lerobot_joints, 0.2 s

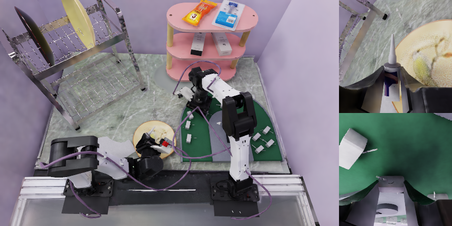R joints 21 123 97 -66 0 -46, 365 -193 42, -3 -1 -100, 92 -40 -2, 38. L joints -80 93 24 39 -72 13, 206 72 86, 98 -11 -16, -19 -74 -65, 26. Camera -175 -9 962, 50 -1 -87, 2 -100 3
{"right_j1.pos": 20.6, "right_j2.pos": 123.2, "right_j3.pos": 97.2, "right_j4.pos": -65.5, "right_j5.pos": 0.1, "right_j6.pos": -45.8, "right_grip.pos": 44, "left_j1.pos": -80.1, "left_j2.pos": 93.5, "left_j3.pos": 24.3, "left_j4.pos": 39.1, "left_j5.pos": -71.7, "left_j6.pos": 12.9, "left_grip.pos": 29}

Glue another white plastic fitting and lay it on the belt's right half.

{"right_j1.pos": 20.6, "right_j2.pos": 122.0, "right_j3.pos": 100.1, "right_j4.pos": -69.5, "right_j5.pos": 0.1, "right_j6.pos": -45.9, "right_grip.pos": 0, "left_j1.pos": -80.1, "left_j2.pos": 93.5, "left_j3.pos": 24.3, "left_j4.pos": 39.1, "left_j5.pos": -71.7, "left_j6.pos": 12.9, "left_grip.pos": 0}
